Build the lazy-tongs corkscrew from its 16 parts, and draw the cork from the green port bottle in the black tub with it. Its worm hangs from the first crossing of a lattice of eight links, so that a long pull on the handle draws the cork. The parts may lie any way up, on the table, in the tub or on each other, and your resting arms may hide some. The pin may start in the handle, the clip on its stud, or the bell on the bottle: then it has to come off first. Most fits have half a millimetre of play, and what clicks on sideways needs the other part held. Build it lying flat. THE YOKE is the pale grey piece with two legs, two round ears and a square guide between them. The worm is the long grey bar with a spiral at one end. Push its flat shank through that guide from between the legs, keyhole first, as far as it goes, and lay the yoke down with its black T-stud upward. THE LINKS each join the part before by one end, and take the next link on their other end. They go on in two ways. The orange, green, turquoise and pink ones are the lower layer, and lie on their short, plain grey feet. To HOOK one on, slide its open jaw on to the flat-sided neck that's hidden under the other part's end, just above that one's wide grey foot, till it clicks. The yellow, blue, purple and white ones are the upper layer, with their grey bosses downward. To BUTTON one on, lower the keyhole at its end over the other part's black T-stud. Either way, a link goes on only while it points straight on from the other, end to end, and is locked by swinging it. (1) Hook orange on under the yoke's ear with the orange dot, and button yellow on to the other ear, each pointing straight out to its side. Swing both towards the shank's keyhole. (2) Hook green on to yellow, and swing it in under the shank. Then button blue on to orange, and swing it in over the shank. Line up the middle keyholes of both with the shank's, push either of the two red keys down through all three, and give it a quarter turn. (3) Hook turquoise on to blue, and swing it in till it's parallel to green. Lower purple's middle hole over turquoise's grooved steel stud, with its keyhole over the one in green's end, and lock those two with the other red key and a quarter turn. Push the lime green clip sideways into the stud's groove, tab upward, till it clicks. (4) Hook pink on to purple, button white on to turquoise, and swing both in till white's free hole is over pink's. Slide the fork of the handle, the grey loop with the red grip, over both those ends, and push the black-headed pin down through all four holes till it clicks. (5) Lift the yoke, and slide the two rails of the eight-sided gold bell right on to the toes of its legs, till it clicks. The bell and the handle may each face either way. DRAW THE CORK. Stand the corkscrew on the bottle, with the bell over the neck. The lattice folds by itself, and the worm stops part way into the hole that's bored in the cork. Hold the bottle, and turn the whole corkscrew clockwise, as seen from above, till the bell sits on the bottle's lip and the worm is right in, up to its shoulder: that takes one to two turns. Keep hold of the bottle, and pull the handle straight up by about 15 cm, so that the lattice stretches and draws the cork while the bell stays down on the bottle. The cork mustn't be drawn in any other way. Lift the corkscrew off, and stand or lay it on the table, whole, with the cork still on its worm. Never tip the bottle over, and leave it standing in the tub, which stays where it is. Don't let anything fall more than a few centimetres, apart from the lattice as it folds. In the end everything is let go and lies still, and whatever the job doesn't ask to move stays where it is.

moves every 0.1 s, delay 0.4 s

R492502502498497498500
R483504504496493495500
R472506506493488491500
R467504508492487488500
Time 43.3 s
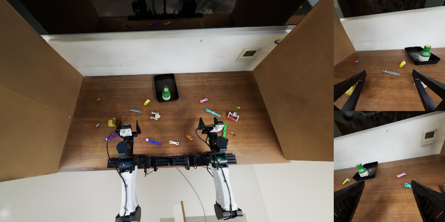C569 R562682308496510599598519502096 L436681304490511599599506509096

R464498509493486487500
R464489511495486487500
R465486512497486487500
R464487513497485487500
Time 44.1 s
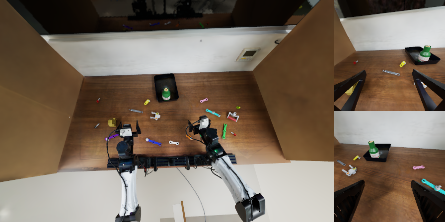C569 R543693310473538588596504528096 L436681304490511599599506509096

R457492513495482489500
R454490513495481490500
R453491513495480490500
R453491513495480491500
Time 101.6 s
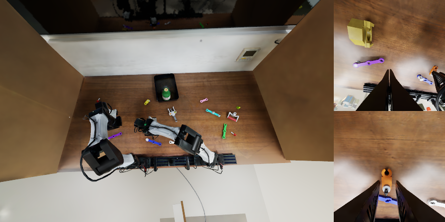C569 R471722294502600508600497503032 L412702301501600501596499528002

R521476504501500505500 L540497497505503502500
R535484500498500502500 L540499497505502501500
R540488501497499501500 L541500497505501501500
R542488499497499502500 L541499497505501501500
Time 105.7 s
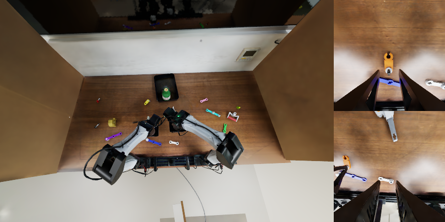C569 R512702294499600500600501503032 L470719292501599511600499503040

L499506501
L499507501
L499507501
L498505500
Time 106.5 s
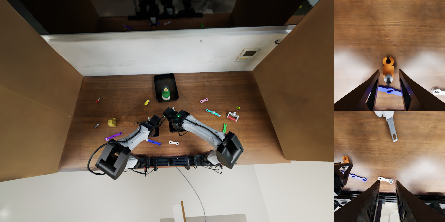C569 R512702294499600500600501503032 L470724293500599511600499504040

L499500501500500500460
L499500501500500500460
L499500501500500500479
L499500501500500500479
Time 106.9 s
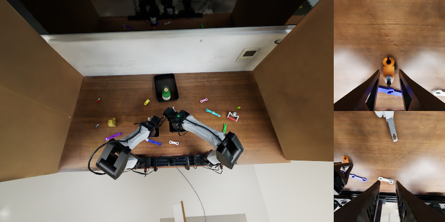C569 R512702294499600500600501503032 L470725292500599511600499504040

L500500501500500500479
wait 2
R501501506498504501500 L500492500
R501501512495508503500 L500484500
R501502521492513505500 L501471502
R498503527490516506500 L504459507503500498490
R495503531489518508500 L508450514506500496490
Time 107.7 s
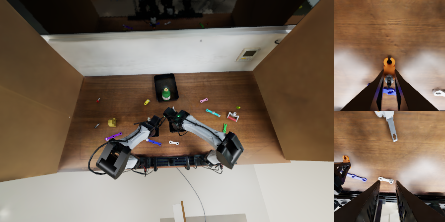C569 R512702294499600500600501503032 L470725293500599511600499504021

R494503531489519509500 L508449514507500496490
R493502531489519510500 L509464516506505496490
R493502531488519510500 L511478520506510496490
R492503531488520509500 L511489523505517496490
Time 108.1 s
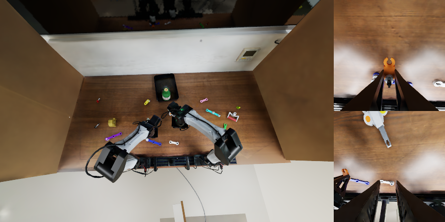C569 R515703300495600494599505489032 L468719289497600505600503504021

R492503532488520510500 L513493526505522496490
R493503532488520510500 L515495527504525496490
R494503532488521510500 L516494527504527496490
R493503532488521510500 L517494527504527495490
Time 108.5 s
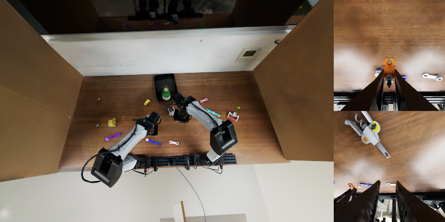C569 R516703310484598485594510467032 L469711293499600509600501500021

R493503532487521510500 L517494528504528495490
R494504533487521510485 L517494528504528495490
R494504534487521510485 L518494528504528495490
R494504533487521510493 L518494527505528495490
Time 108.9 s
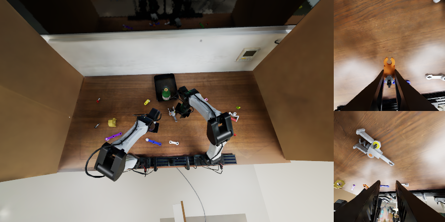C569 R517704320472594479584513447032 L471712300502599511598501478021

R494504533487521510500 L518493528505528494490
R494504533487521510500 L518493528504529494490
R495505534487521510500 L518493528504529494490
R495505534487521510500 L519494528505529494490
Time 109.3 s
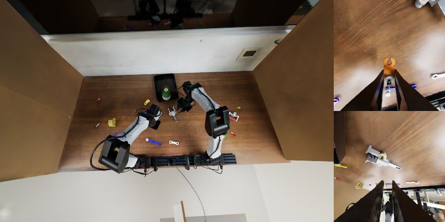C569 R518705330459588476569513429017 L473714307507599512589499455021

R496505533486521510500 L519494528505528494490
R493511530486520509500 L519494528505528494490
R490517528487519509500 L519494528505528494490
R484524517490514507500 L519493528505529494490
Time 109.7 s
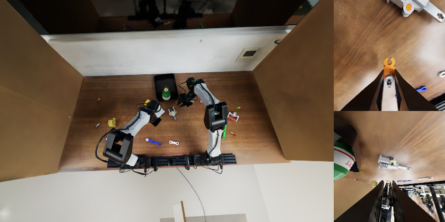C569 R518705340446581477551510415017 L476715314512599510574498433021

R481528509493508505500 L518494527505529494490
R485521501494504503500 L519499522504525494490
R490519495493502502500 L520504517503520495490
R491517494493501501500 L520506513502516495490
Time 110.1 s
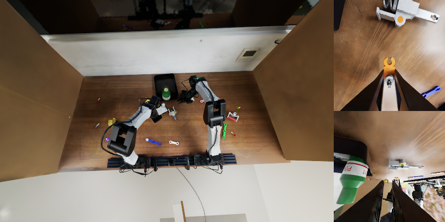C569 R518708349436574480534503406017 L479716322517598509555498417021

R491516496495500501500 L519502513503512495490
R492516496495500501500 L518500511503509494490
R492515496495500501500 L517498509503506494490
R493513497496500501500 L517499507502504495490
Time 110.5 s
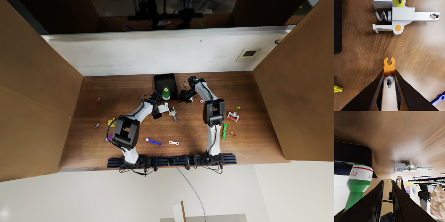C569 R517710351433572483528503404017 L482720328520598506536499407021

R496507498 L516500506501503495490
R498502500 L515501505501502496490
L516501505501503496490
L516498504501502496490
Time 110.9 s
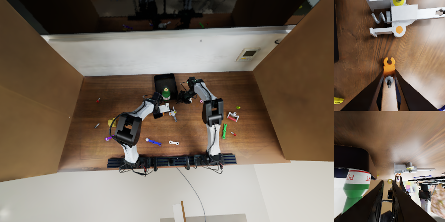C569 R515713350433571481528500404017 L483723330521598506530500405021

L515497503501502496490
L514497503500502496490
L513497502500502496490
L513497502500502496490
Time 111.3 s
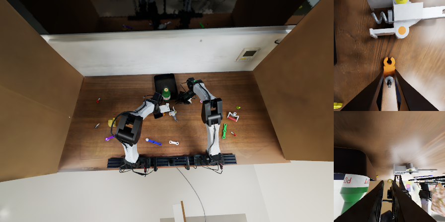C569 R514714350432570480527499404017 L484725330521597507529500404021

L513497502500502496490
L512497502500502496490
L508497501500501497490
L505498501
L502498501
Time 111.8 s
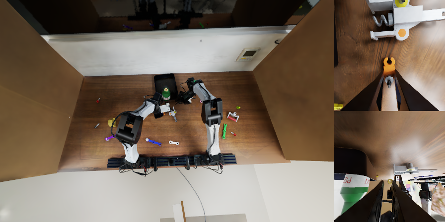C569 R514714350432570480527499404017 L485725331522597507529501404021

L501498502
L500498502
L499498502
L499499501
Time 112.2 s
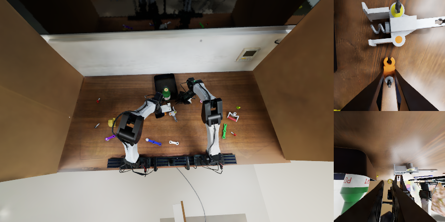C569 R514714350432570480527499404017 L487725331525597506527499404021

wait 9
R502501492501497499500 L500499499
R504502484501495499500 L502500497500499501490
R499505484501495499500 L503500495
R494502491504496500500 L504500494500498502490
R492496498505497500500 L502500494
R493495497504498499500 L501501493
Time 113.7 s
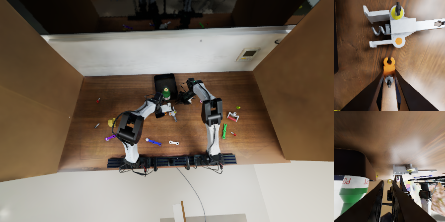C569 R514716349432570478528497404017 L488724331525596507527499404021

R494494499504499500500 L501500493
R495495498503500499500 L501501492
R496493499 L500501491
R496492499 L500501490499499502490
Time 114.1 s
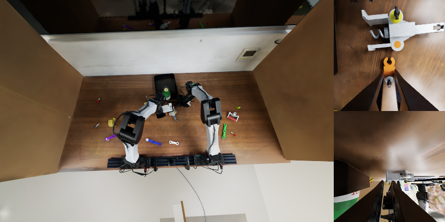C569 R513720345433570476531497405017 L489724331524597507528500404021

R496493498 L500501488499498502490
R496493498 L501501487499498502490
R497493497 L502501486498498502490
R498492498 L500501487
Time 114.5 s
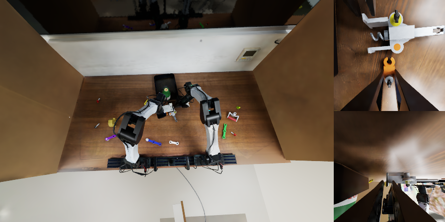C569 R511722345433570476531498405017 L490724331524597508529501404021

R498492497 L499501489
R498493498 L497501489
R498493497 L497501489
R499492498 L497501490
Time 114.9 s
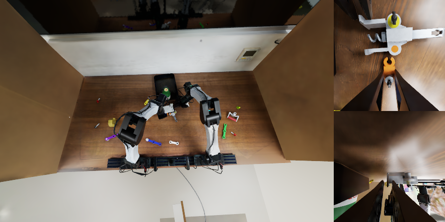C569 R511722345433571477531498405017 L491725330522597509531502405021

R500493500 L497501490
R501493502 L498501491
R501493503 L498501493
R501494503 L498501496
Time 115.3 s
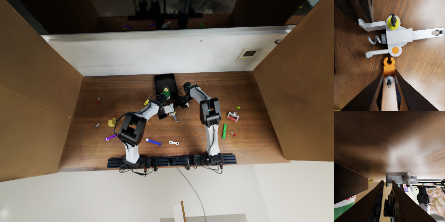C569 R510722344433571476531498405017 L492725329522597509531502405021

R501496503 L499501498
R501498502
R501499502
R501499502
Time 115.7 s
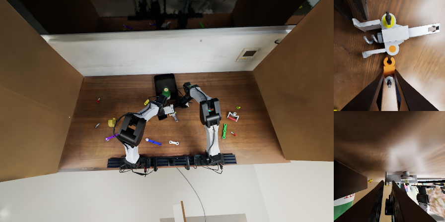C569 R510721344434571477532499405017 L491725328522597508531501405021

R500499502
R500499502
R500499502
R500499502
R500499502
R500499502
R500499502
R500499502501500501483
R500499502501500501483
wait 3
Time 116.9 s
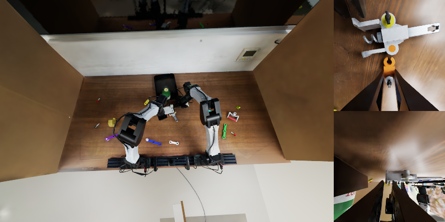C569 R510721344434571477532499405010 L491725328522597508531501405021

hold
R500500500500500500500
hold
hold
